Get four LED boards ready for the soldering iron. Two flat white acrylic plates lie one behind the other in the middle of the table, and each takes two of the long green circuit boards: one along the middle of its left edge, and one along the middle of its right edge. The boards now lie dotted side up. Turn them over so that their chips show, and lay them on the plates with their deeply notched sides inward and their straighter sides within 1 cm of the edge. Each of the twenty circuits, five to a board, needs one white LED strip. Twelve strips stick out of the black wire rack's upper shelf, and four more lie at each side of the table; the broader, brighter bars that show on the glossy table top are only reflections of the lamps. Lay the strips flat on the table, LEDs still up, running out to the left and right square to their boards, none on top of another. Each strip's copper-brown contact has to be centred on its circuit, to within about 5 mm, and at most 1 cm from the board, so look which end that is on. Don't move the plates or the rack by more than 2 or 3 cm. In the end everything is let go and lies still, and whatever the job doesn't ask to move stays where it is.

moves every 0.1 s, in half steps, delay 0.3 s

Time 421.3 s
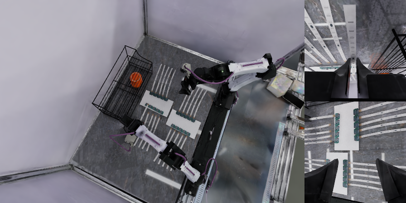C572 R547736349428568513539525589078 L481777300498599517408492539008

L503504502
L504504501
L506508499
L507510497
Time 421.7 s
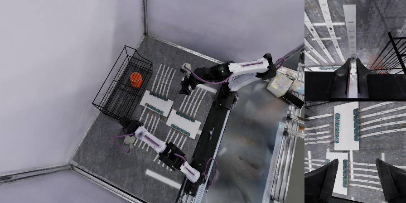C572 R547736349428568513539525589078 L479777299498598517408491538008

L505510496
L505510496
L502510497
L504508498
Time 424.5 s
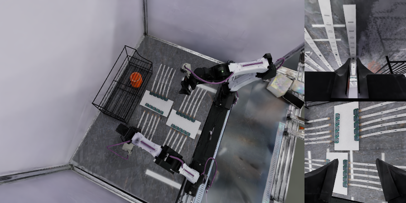C572 R547736349428568513539525589078 L476784289499599516407493536008

L500492500
L500492500
L500492500
L499490502
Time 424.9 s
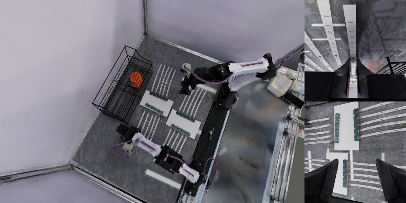C572 R547736349428568513539525589078 L477785289499599517407493536008

L499490502
R485512504503498502500 L497490501501500503514
R469524510507494504500 L497492501501500503511
R446540517512490508481 L500492500501500503510
R434556523515486510481 L500496500
R429562527517484511486 L500498500
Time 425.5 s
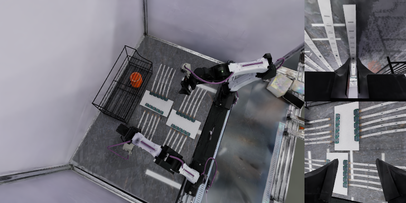C572 R546736349427567513538525589078 L477785289499599517407493536014

R423558525516482516484 L498490499
R420548523517480518485 L500480500
R418546522515480520489 L500472500
R418544522517480518484 L504460498498506503500
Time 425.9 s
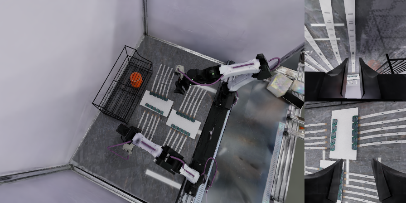C572 R538745352425565513534520592057 L477783289498598517407492536019

R420544523518480519485 L507452497497510508500
R420544523518480519489 L508446498497514512500
R421544524517480521484 L514448497496520517507
R421544524517480521485 L522460493492526519507
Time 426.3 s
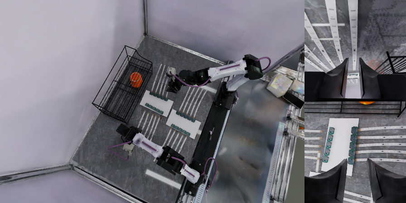C572 R526754356421560512526515595035 L478781289498598517407492536019

R421540524517480521489 L531476487489530519506
R421536522517480521491 L530484484487532523507
R415528523516482523492 L527484485488534525506
R416512518515484524500 L518482488489532527500
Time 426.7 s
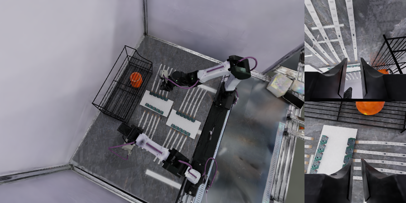C572 R515764360417555511518508598014 L480771289492598519411485544025

R422512515511486524496 L517476489491536532506
R433520513508488520500 L518472488488540535506
R446524512506490516500 L524470485489544538509
R457528510504494512500 L523466487488546540506
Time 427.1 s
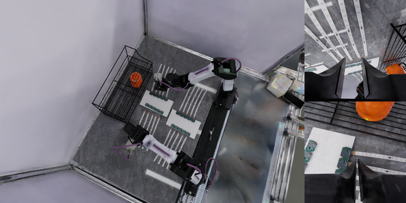C572 R506775363415551509511502599001 L486767287486597517421479557032

R471516507502496511500 L521464487488546543509
R476506503501496513500 L519466486488544543506
R486506503500496507500 L519468486487544542509
R491506503500496507500 L518468488487544542506
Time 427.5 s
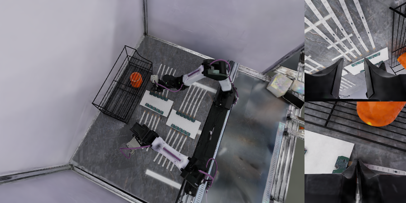C572 R499782364412548507508500600000 L492761284475595519438469572042

R494506501 L517468489487544542510
R496506502 L517468489487546542506
R501506503 L517466489487544542510
R501506503 L516464491487544544506
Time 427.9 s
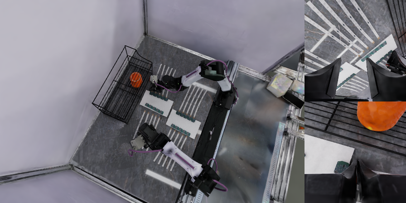C572 R497783364410544507508499600000 L499755282464590523461463584052

R501506503 L517466492487544544509
R501506503 L517466492488544543506
R501506503 L514464493487544542509
R502506501 L512466493488540540506
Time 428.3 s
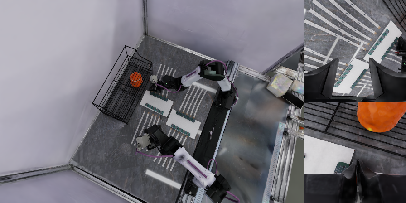C572 R497783364410543507507499600000 L505748279454584530487461591063

R502506501 L503476499488530533500
R502506501 L500484500490526529506
R502506501 L496488502491522525506
R504506501 L499490502492520523500
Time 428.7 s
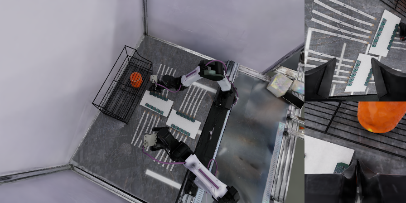C572 R497783364410542506506500600000 L511742277448576538513463592072

R503506499 L497486505493518522500
R503506499 L494486508494514520500
R503506499 L493490507495512518500
R503506502 L493492507496512517500
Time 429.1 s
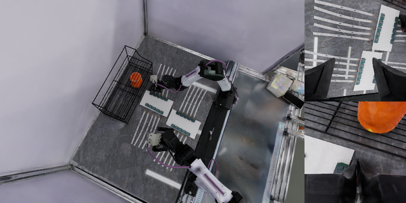C572 R497783364409542506506500600000 L514739275445572542527468591077

R502506501 L494492506496512517500
R503506499 L489492509497510515500
R503506499 L487496513498506511500
R504506501 L486502514497502508500
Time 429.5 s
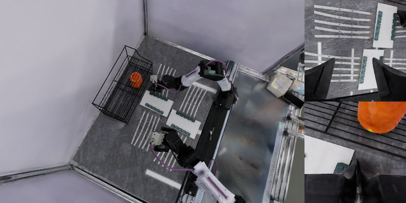C572 R497783364409542506506500600000 L516737274444570545536471589077

R504506501 L484504516498502506500
R504506501 L484504516498500506500
R503506499 L483504515
R503506499 L486506514
